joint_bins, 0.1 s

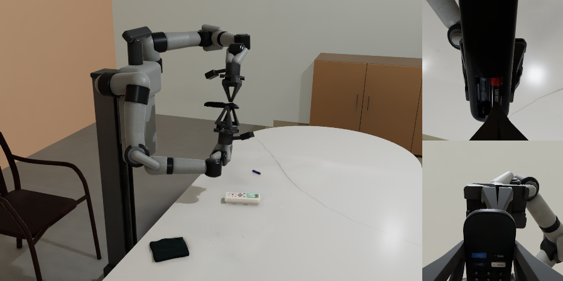R joints -5 22 -23 -97 104 59 -83, 398 -35 330, 3 24 97, 12 96 -24, 42. L joints -88 39 -62 -94 1 -48 -75, 399 -18 366, 3 -27 -96, 9 96 -27, 0. Camera 918 -1652 822, -32 88 -34, 94 34 0

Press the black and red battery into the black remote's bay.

128 128 128 128 128 128 128 80 129 127 128 128 127 128 128 0
